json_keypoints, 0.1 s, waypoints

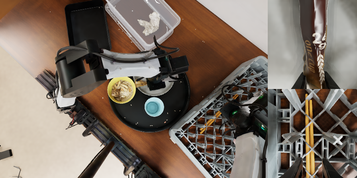R 416 -261 95, 39 -5 -92, -12 -99 0, 24. L 314 48 28, 1 -1 -100, -59 -81 0, 21. Camera 149 6 769, 11 11 -99, 67 -74 -1
{"right": {"points": [369.4, -254.9, 205.6, 418.5, -238.8, 95.0, 413.2, -282.9, 95.2]}, "left": {"points": [312.8, 49.1, 148.1, 301.8, 31.8, 28.1, 325.8, 64.7, 28.1]}}

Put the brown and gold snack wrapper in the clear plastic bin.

{"right": {"points": [343.4, -241.7, 273.8, 398.4, -225.7, 165.9, 392.5, -270.8, 165.8]}, "left": {"points": [326.5, 43.4, 234.7, 320.5, 25.0, 114.7, 343.1, 56.3, 115.0]}}
